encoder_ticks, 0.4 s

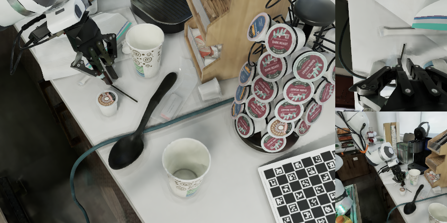R joints -37 4 30 -146 -64 146 120, 463 -120 28, 13 -50 -86, 96 29 -2, 18. Camera 242 -663 719, 33 46 -83, 81 -59 -1
1623,2095,2389,391,1321,3710,3417,18

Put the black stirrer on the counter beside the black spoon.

1635,1926,2378,356,1728,3719,3043,18
